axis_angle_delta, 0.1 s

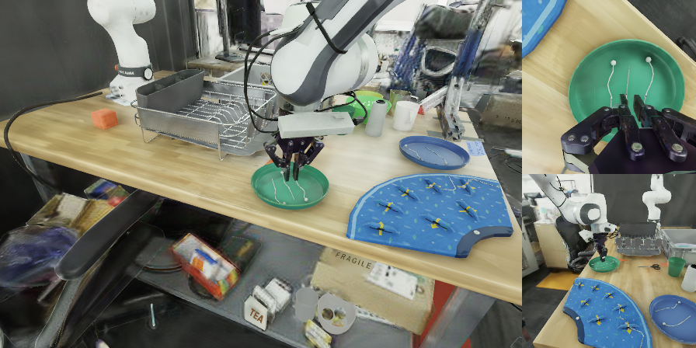R 658 203 45, 1 0 -100, 26 97 0, 16. Camera 179 524 414, 75 -38 -54, -44 -90 2

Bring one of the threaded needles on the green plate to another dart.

position: 0.3 0.0 -0.5; rotation: -0.20 0.96 -0.20 0.4; gripper: 1.6
